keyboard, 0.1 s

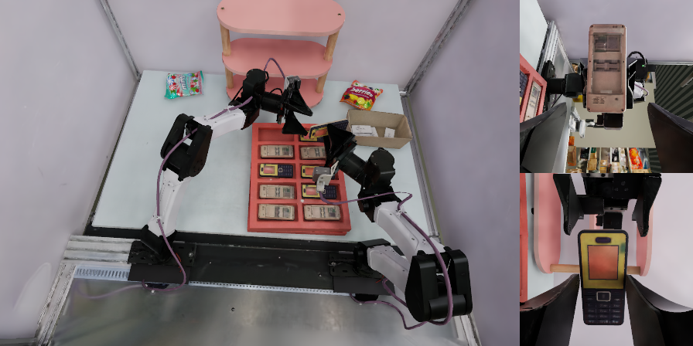R 208 706 507, -70 4 71, -2 -100 4, 49. L 148 705 555, 95 0 -31, 1 -100 3, 85. Camera 946, 1 88 47, 100 -2 0

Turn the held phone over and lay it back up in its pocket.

R> x43 L> d2 s2
